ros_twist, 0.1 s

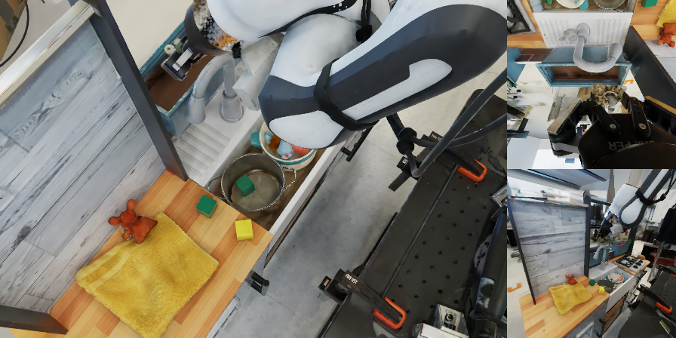R 731 30 372, 52 1 -85, -5 100 -2, 54. Camera 401 295 948, 22 -28 -93, -79 -61 0

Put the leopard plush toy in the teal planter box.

twist: {linear: {x: 0.033, y: -0.003, z: -0.122}, angular: {x: -0.01, y: 0.31, z: 0.02}}
gripper: {position: 0.015}
